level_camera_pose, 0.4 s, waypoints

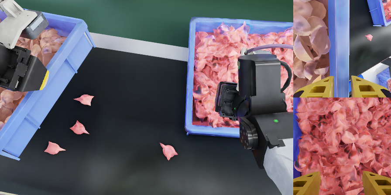R 188 674 283, 7 80 59, 99 1 -14, 44. L -188 566 268, 49 87 9, 81 -41 -43, 14. Camera 800, 0 93 38, 100 0 0
R547668321507580559599501486044 L453642317549587509581459457014

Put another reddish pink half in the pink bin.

R533667303487576564598502518045 L454641317550586509580458457000
